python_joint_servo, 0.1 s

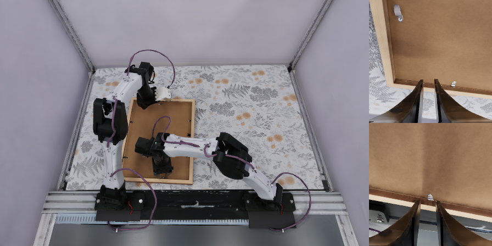R joints 71 131 106 -60 0 62, 108 132 31, 0 9 -100, 17 -98 -8, 22. L joints -12 126 107 -65 6 71, 437 232 69, 8 -12 -99, -99 -12 -6, 14. Camera -158 19 959, 49 2 -87, 1 -100 -2
right.servo_j([1.236, 2.295, 1.858, -1.046, -0.002, 1.086])
right.gripper.move(0.022)
left.servo_j([-0.209, 2.196, 1.873, -1.139, 0.102, 1.242])
left.gripper.move(0.014)

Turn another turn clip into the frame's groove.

right.servo_j([1.241, 2.302, 1.829, -1.022, 0.010, 1.098])
right.gripper.move(0.021)
